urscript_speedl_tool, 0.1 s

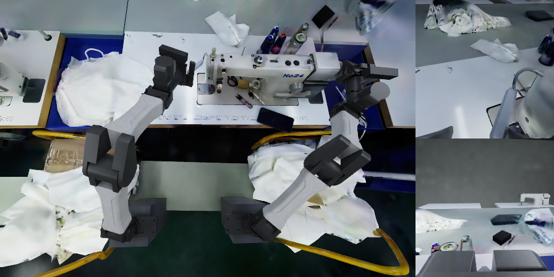R 579 540 460, 7 -15 99, 100 -1 -7, 0. L -66 621 455, 33 36 88, 94 -2 -34, 74. Camera 756, 5 97 25, 100 -5 0

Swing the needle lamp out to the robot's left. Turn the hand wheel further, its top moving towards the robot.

speedl(in_tool([-0.028, -0.002, -0.091, -0.02, -0.03, 0.03]), a=5) # right
rq_move(255) # right
speedl(in_tool([0.026, -0.070, 0.061, 0.00, 0.00, 0.00]), a=5) # left
rq_move(0) # left
